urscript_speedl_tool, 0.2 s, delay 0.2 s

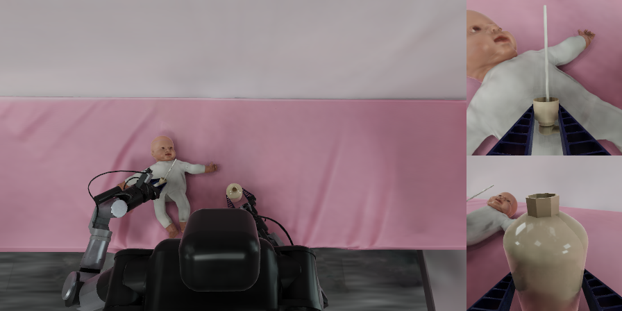R 7 1171 231, -53 10 85, 85 0 53, 73. L -331 1138 276, 50 65 58, 80 -8 -60, 30. Camera 1236, 0 94 34, 100 0 0

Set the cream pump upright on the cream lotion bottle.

speedl(in_tool([0.000, 0.000, 0.000, 0.00, 0.00, 0.00]), a=5) # right
rq_move(174) # right
speedl(in_tool([0.084, 0.108, -0.029, -0.24, -0.43, -0.96]), a=5) # left
rq_move(255) # left
